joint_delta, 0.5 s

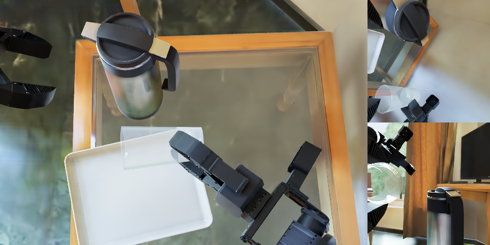R joints 23 -6 7 -103 -80 38 20, 344 5 331, 67 74 -1, -1 0 -100, 56. L joints -33 46 -33 -83 31 33 -75, 452 171 378, -6 -88 -48, -88 -18 43, 94. Camera 145 8 1096, 29 -2 -96, -7 -100 0

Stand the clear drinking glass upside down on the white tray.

R500500500500500500500459 L292349329662262338442500
